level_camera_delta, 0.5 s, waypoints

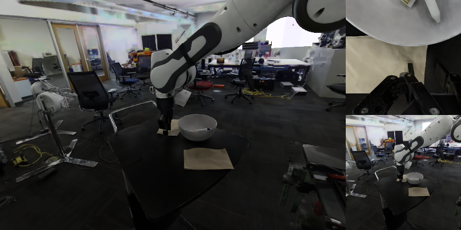R -46 377 650, 1 100 0, -28 0 -96, 40. Camera 401, -2 42 91, 100 5 0

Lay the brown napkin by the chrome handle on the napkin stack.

R496513499500499501460
